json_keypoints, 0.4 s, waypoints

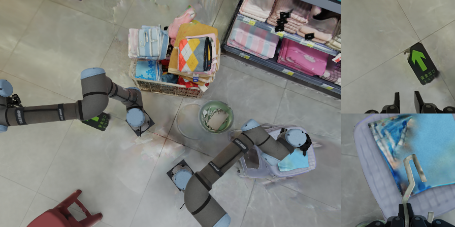R 561 -405 571, 22 -19 -96, -76 -65 -4, 7. L -456 647 633, 0 1 -100, 100 0 0, 23. Camera 52 -56 1709, 11 14 -98, 78 -63 0
{"right": {"points": [534.2, -381.6, 685.5, 570.9, -396.2, 571.4, 550.4, -413.7, 570.2]}, "left": {"points": [-456.2, 646.2, 753.3, -434.2, 646.8, 633.4, -477.6, 646.9, 633.2]}}

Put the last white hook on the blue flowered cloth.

{"right": {"points": [610.6, -457.9, 636.8, 640.4, -483.1, 522.9, 624.0, -494.7, 522.9]}, "left": {"points": [-456.3, 646.2, 753.1, -434.2, 646.9, 633.2, -477.9, 647.0, 633.1]}}
